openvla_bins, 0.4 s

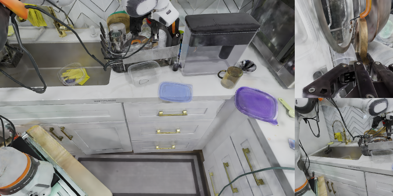R 32 -283 748, 0 29 96, -5 -96 29, 11. Camera 569, 0 -61 -79

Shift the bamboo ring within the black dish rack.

144 122 98 144 123 117 0
